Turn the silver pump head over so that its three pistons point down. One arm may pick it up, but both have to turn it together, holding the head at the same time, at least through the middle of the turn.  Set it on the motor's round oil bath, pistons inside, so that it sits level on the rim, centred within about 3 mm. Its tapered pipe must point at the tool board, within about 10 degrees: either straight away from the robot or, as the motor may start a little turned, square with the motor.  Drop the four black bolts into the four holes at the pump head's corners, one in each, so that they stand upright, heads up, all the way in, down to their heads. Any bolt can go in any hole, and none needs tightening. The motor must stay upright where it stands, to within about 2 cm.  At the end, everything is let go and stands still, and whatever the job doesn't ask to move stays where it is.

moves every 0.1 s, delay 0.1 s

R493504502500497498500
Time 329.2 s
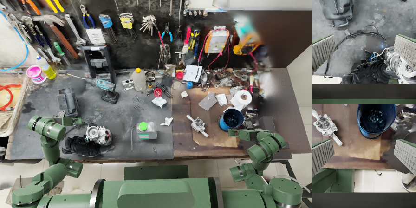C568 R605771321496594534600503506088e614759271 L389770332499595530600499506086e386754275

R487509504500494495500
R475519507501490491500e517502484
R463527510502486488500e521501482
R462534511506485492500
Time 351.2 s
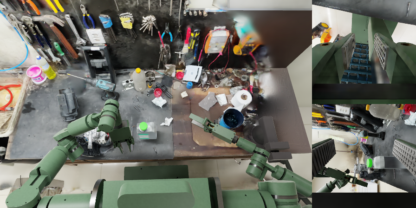C568 R539750332417521552525597501085e669729236 L463776294504594466598504520029e400731301

L550535485500497503500
L548538492505496503494
L546540497508495503495e540514474
L539542509515494503493e538521465
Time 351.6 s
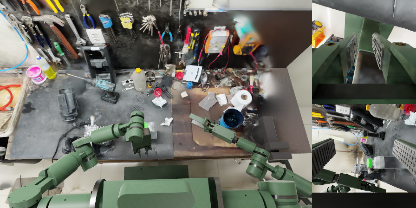C568 R539750332417521552525597501085e669729236 L484792291501596471596507527023e418738292

L535542518521493502500
L525541520521494502494
L519540515517495501500e529527433
L510533506509497501500
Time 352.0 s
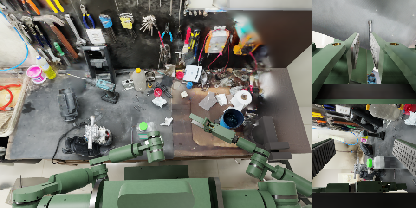C568 R539750332417521552525597501085e669729236 L496810301498600500593502537016e434749273

L502525497
L499515499
L500509500e505504484
L500504500e507503485
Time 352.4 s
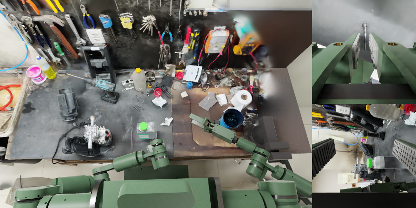C568 R539750332417521552525597501085e669729236 L498819301497600505592501539015e436753264

L501502497
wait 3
L500500501
L499500502
L499500503
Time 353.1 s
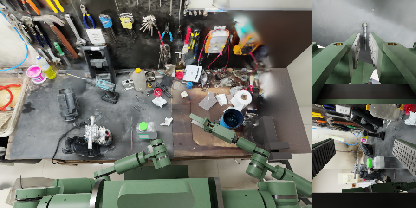C568 R539750332417521552525597501085e669729236 L498820301497600505592501539015e438753260

L499500503e505500491
L499500502e506500489
L500501500
hold
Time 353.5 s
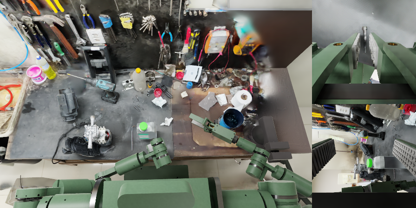C568 R539750332417521552525597501085e669729236 L498820302497600505592501539015e440753259

L499500502
L499500503
L499500503e504500495
L499500502e504500494
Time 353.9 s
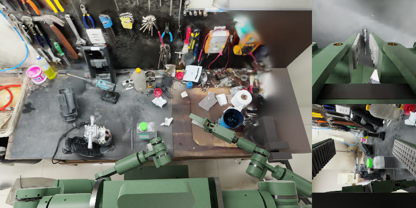C568 R539750332417521552525597501085e669729236 L497820303497600505592501539015e440753259

L500501501
L499501502
L499500502500499500500
L500500502
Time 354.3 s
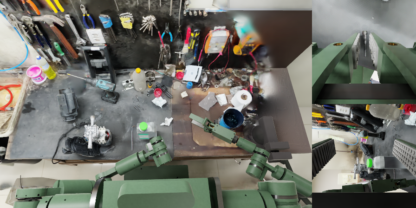C568 R539750332417521552525597501085e669729236 L497821304497600504592501539015e441753258

L500500502
L499500503
L499500503
L499500502
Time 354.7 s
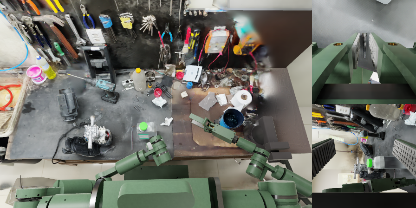C568 R539750332417521552525597501085e669729236 L497821305497600504592501540015e441753258

L499500502
L499501502
L500501502
L500502501e502500496
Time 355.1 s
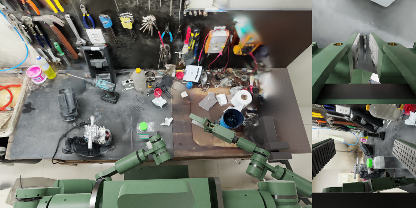C568 R539750332417521552525597501085e669729236 L496821306497600504592501540015e440753258

L500502501e502500495
L500503500
L500503500
L499502500
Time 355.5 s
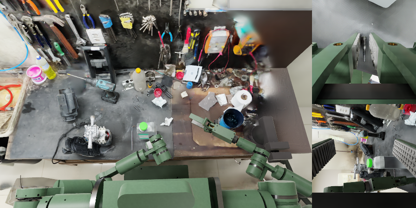C568 R539750332417521552525597501085e669729236 L496822306497600505592501540015e441753258

hold
L500501500
hold
L500501500
L500502500
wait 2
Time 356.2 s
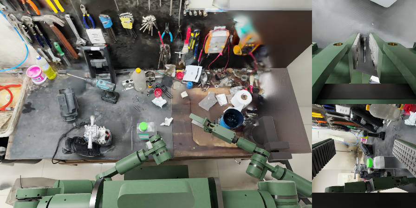C568 R539750332417521552525597501085e669729236 L496822306497600505592501540015e441753258

L500501500
L500502500
hold
L500500500
hold
L500499500
L500499500
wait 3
L500501500
L500501500500500500484
L500500500500500500484
L500500500500500500492
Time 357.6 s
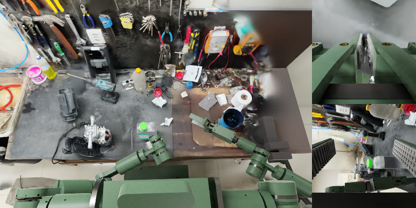C568 R539750332417521552525597501085e669729236 L496823306497600505592501540007e441753257

L500500500500500500492
L500500500500500500492
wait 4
L498495497
L497491494
L490487490502503492492
L483483487505506485492
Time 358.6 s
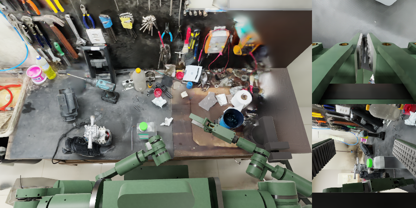C568 R539750332417521552525597501085e669729236 L495819304500600505592498539007e438755255

L479488488507509480492
L478493492508510477492e440528451
L474492494510509478492e437520442
L472489494513508479492
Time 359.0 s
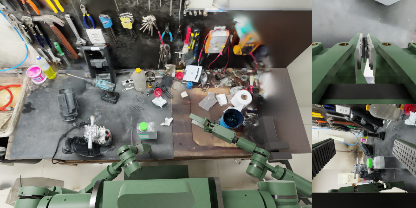C568 R539750332417521552525597501085e669729236 L487814301532593516591465524007e415766237

L469482497518505483492
L466478499522502487492e434485427
L469475500524499492492e453473418
L469474500525496496492
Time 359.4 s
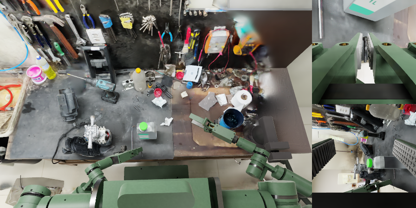C568 R539750332417521552525597501085e669729236 L477805302553577537581442504007e389766212

L471469501525495498492
L470466501525494499492
L469462502525494501492
L468461501525493503492
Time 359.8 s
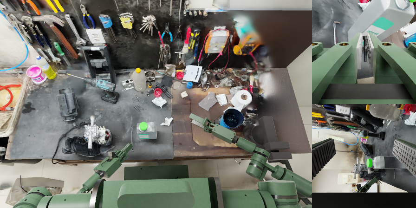C568 R539750332417521552525597501085e669729236 L462787305550549571580442484007e381745178

L467456503525493504492
L465455503524493505492
L465453504523493506492
L464454505522493506492
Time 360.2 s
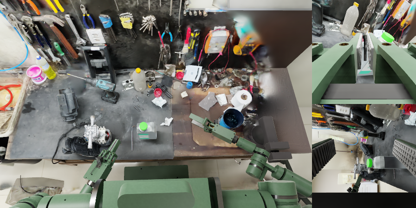C568 R539750332417521552525597501085e669729236 L448766306540520590586457472007e399724158

L463456509521496506492
L462459511519498507492
L461466516516504509492
L459475520513509510492
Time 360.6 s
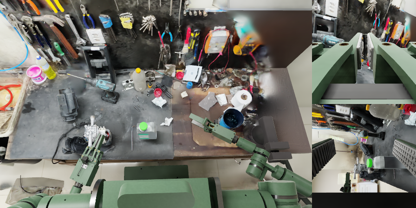C568 R539750332417521552525597501085e669729236 L432747310535497594591476465007e404722159

L460487525508516511492
L461499528502520512492
L465505526501520513492
L469510524501518512492
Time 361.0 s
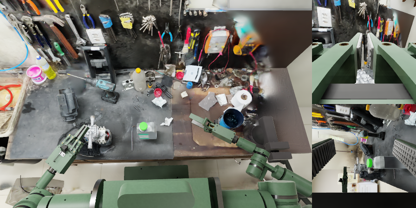C568 R539750332417521552525597501085e669729236 L416744318554496584584491446007e370732171

L482513515501510506492
L495514505502504502492
L499510501
L499506501
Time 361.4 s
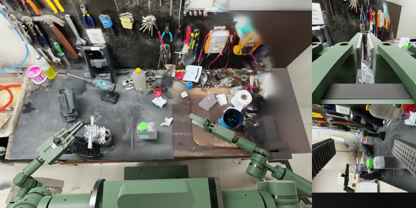C568 R539750332417521552525597501085e669729236 L408749324568501574574500432007e350732186

L500503500
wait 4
L500501500
L501502500
L501502500
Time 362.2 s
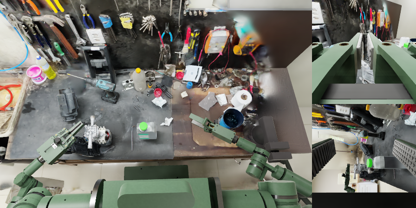C568 R539750332417521552525597501085e669729236 L408751324568501573573501432007e351733186

L500503500
L500503500
hold
L500501500
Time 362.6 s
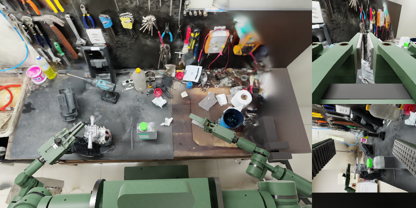C568 R539750332417521552525597501085e669729236 L408752324568501574574501432007e351733186

L500502500
hold
L500502500
L500502500
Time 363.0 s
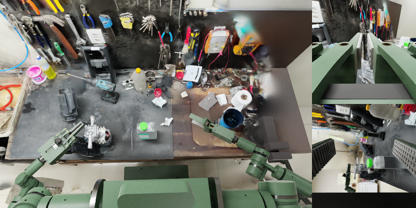C568 R539750332417521552525597501085e669729236 L408752324568501574574501432007e351733186

L500502500
L500502500
L500502500
L500502500
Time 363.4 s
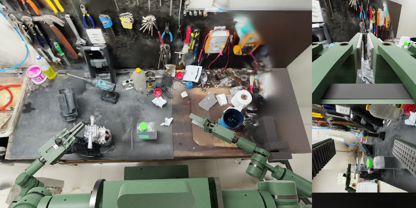C568 R539750332417521552525597501085e669729236 L408753324568501574574501432007e351734187

L500503500
L500503500
L500503500
L500500500
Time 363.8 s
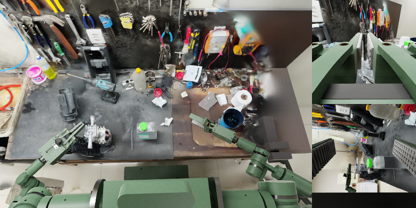C568 R539750332417521552525597501085e669729236 L408753324568500573573501432007e351734187

hold
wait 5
L500502500
L500503500
L500500500
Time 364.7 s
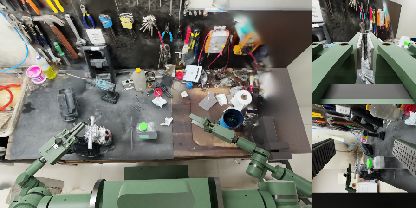C568 R539750332417521552525597501085e669729236 L408754324568500573573501432007e351734187

hold
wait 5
L500501501
L500502501
L500503500
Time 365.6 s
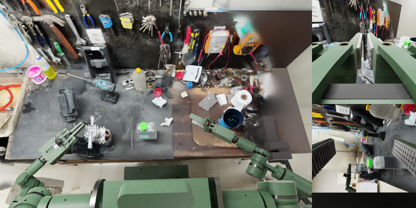C568 R539750332417521552525597501085e669729236 L408754324568500573573501432007e351734187

L500500500
hold
hold
hold
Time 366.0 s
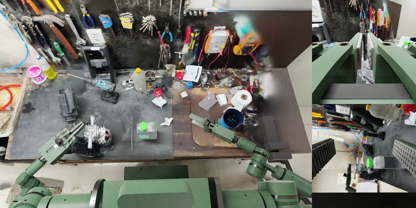C568 R539750332417521552525597501085e669729236 L408754324568500573573501432007e351734187

hold
L500499500
L500498500
L500498500
L500498500
L500498500
L499499499
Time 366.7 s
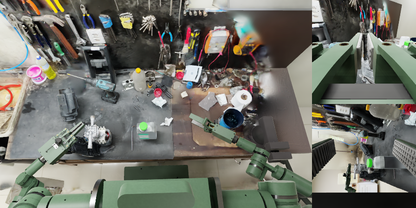C568 R539750332417521552525597501085e669729236 L408753324568501573573501432007e351734187

L499499499
L499500500
L500501500
hold
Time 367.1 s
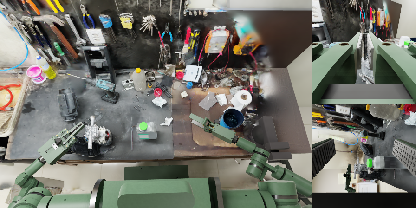C568 R539750332417521552525597501085e669729236 L408753324568501574574500432007e351734187

L500501500
L500502500
hold
L500502500
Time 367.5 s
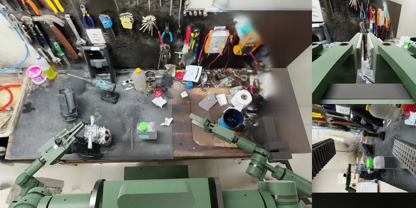C568 R539750332417521552525597501085e669729236 L408753324568500573573500432007e351734187

L500503500
L500503500
L500500500
hold
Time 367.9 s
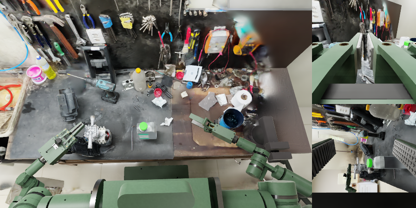C568 R539750332417521552525597501085e669729236 L408754324568500573573501432007e351734187

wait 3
L500500500
L500499500
L500500500
L500502500
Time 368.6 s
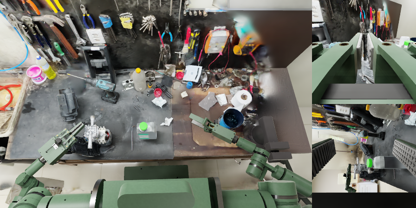C568 R539750332417521552525597501085e669730236 L408753324568500573573501432007e351734187

L500503500
L500503500
L500500500
hold
hold
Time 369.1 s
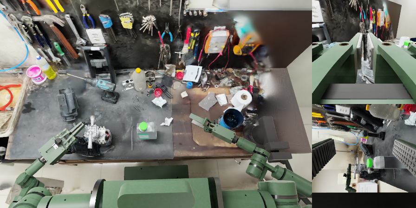C568 R539750332417521552525597501085e669730236 L408754324568500573573501432007e351734187

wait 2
L500499500
L500498500
L500498500
L500497500
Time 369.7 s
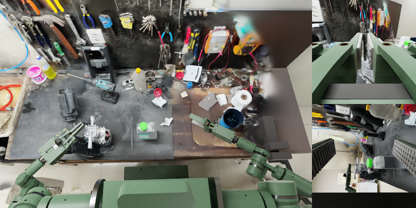C568 R539750332417521552525597502085e669730236 L408753324568501574574501432007e351734187

hold
L501500501
L502500502
L502500502
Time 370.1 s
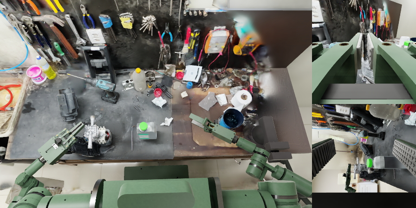C568 R539750332417521552525597502085e669730236 L408753324568501574574501432007e351734187

hold
L500500500
L500501500
hold
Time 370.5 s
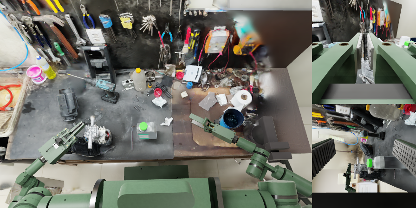C568 R539750332417521552525597502085e669730236 L408753324568501574574500432007e351734187

L500501500
L500503500
L500503500
L500502500
L500502500
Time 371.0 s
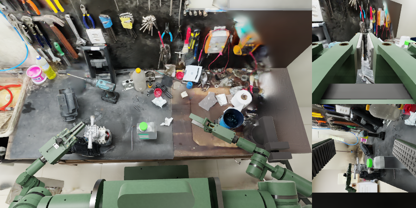C568 R539750332417521552525597502085e669730236 L408754324568501574574501432007e351734187

L500503500
L500503500
L500501500500500499514
L500500500500500499510
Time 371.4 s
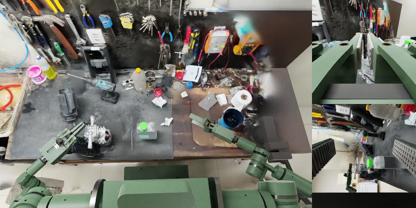C568 R539750332417521552525597502085e669730236 L408755324568500573573500432008e351735187

L500500500500500500509
hold
hold
hold
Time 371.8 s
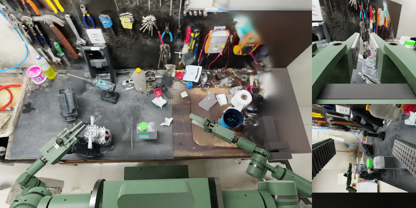C568 R539750332417521552525597502085e669730236 L408755324568500573573500432016e351735187

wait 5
L498496498
L496492496
L507497517494496498500
L519502539487491497500
L527503548486490497500
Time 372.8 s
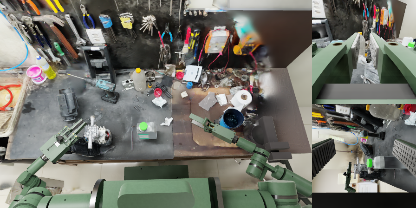C568 R539750332417521552525597502085e669730236 L408754327565503576576497435016e350734188

L531506550485491497500
L533509550484491497500
L534512549483490498500
L535517546481490499500
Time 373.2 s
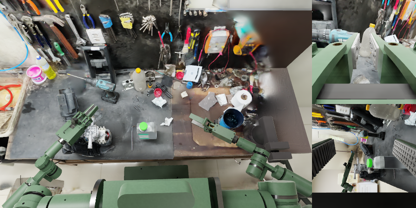C568 R539750332417521552525597502085e669730236 L421760352551522583586476454016e340738214

L537520544480491500500
L537524540479491502500
L539528537478491502500
L540530533479491503500
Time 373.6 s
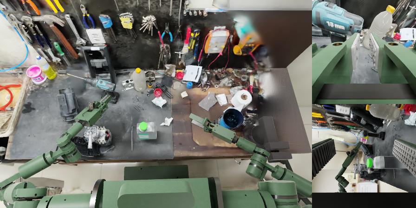C568 R539750332417521552525597502085e669730236 L434773370537550578591465479016e343741254

L540532531479490505500e577517563
L541535526481489507500e593518550
L544537521483487508500
L543540517486486513500
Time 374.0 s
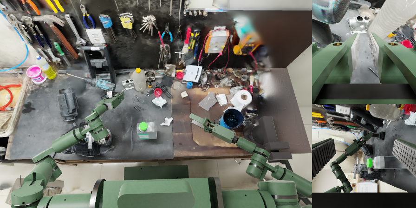C568 R539750332417521552525597502085e669730236 L447788381522573565595469502016e370747280

L542540513489485516500e611485522
L536539509492487514500e602482507
L532540504493490511500
L516530503496495506500
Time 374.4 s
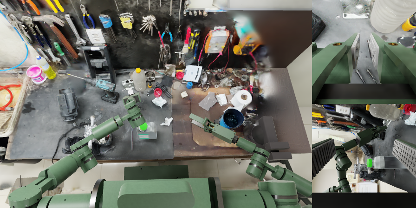C568 R539750332417521552525597502085e669730236 L464810388490586550595494529016e414740292

L505519501
L500515500e509504493
L500509499e509504492
L501505498
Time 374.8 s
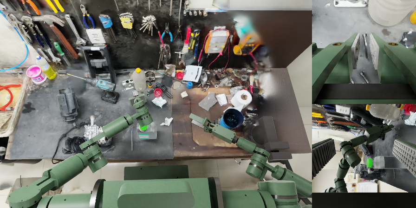C568 R539750332417521552525597502085e669730236 L466818389486586549595497531016e425736292

hold
hold
hold
L500500501
L501501502
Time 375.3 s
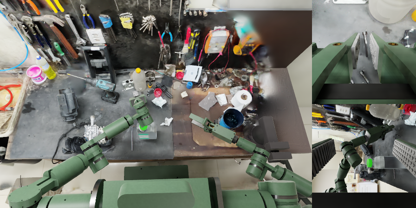C568 R539750332417521552525597502085e669730236 L466819388487587548595497531016e426736291

L501501502
L500501502
L500501502
L500501502
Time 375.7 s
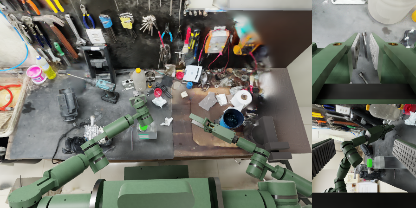C568 R539750332417521552525597502085e669730236 L467819389487587548595497531016e427735292

L500502501
L500502500
L500502500
L500503501
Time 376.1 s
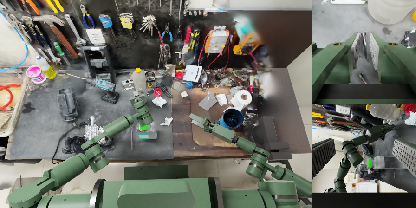C568 R539750332417521552525597502085e669730236 L467820389487587548595497531016e427735292

L500503500
L500502500
hold
hold
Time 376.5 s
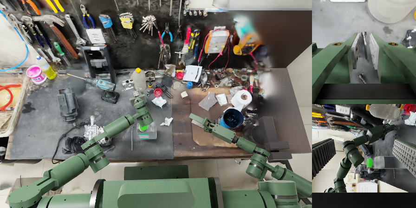C568 R539750332417521552525597502085e669730236 L467821389487587548595497531016e427735292

L500501500
hold
L500501500
L500500500
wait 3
L500500500500500500483
L500500500500500500483
L500500500500500500491
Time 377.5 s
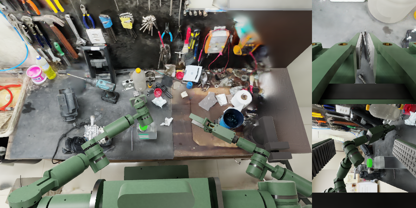C568 R539750332417521552525597502085e669730236 L467821389487586548595497531008e427735292

L500500500500500500495
L500500500500500500495
L500500500500500500495
L500494499
L500488497
L496481484499497506495
